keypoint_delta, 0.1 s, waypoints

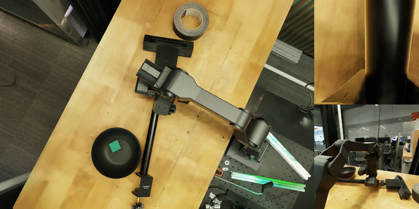R 22 849 118, -16 99 3, -97 -16 19, 22. Camera 873, 1 100 8, 100 -1 0

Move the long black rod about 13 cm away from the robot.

R500500500527504495473496505
